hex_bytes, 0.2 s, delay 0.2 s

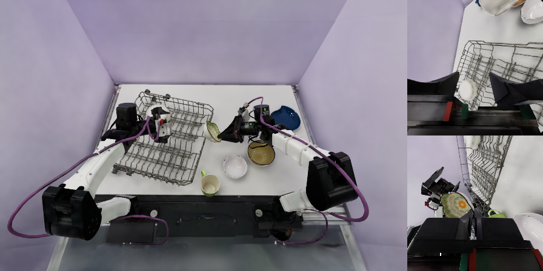R 74 671 395, -88 41 23, 39 91 -11, 6. L -145 644 442, 82 38 44, 15 60 -79, 85. Camera 857, 0 86 51, 100 0 0

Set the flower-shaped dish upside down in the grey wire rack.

7B87A88178D77FA871FFF90B8A186B82D9347B3013
